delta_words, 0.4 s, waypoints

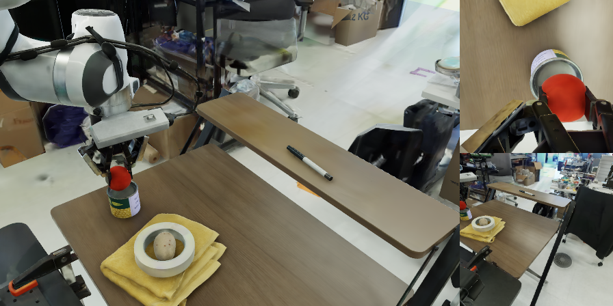R -233 549 717, -3 100 0, -82 -2 -57, 39. Camera 638, 0 56 83, 100 0 0

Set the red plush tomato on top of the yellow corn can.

R right 5 down 1 away 2 cw 1 tipright 2 close 39
